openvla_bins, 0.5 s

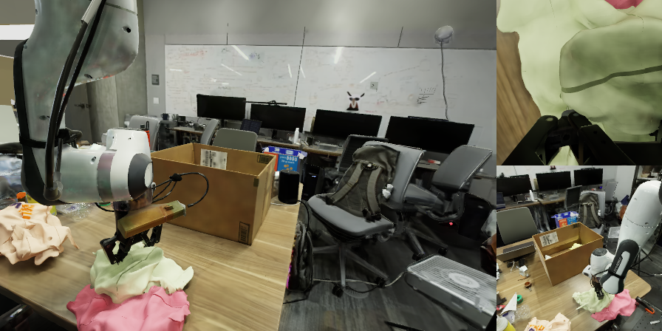R -293 253 534, -8 96 26, -60 16 -78, 50. Camera 464, 9 -96 -26

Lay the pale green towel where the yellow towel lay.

127 137 131 128 128 128 154
